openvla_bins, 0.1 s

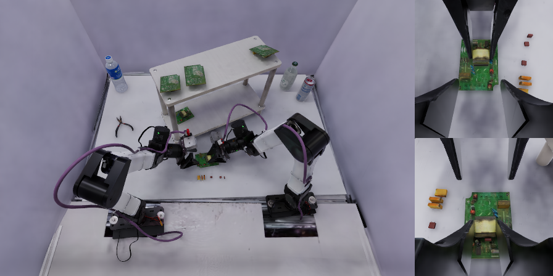R 10 86 1002, -91 34 22, -19 -84 51, 28. L -49 77 967, 88 7 46, 20 84 -51, 53. Camera 941, 1 -51 -86

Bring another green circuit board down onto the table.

128 128 128 128 128 128 43 128 128 128 128 128 128 155
